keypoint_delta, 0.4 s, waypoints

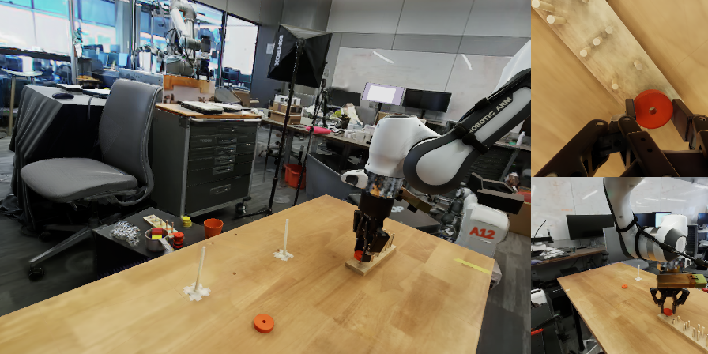R 300 376 652, 1 100 0, 11 0 -99, 36. Camera 419, 4 31 95, 99 -14 0

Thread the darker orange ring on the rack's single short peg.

R500512500502499464494499535
